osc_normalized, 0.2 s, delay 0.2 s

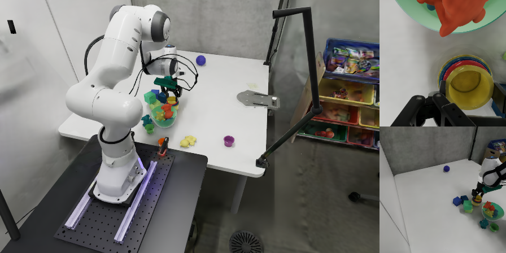R 620 2 78, -3 1 -100, 17 98 0, 65. Camera -481 -406 940, 70 19 -69, 25 -97 -1

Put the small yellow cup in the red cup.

[-0.002, 0.002, -0.001, 0.000, 0.000, 0.000, -0.14]
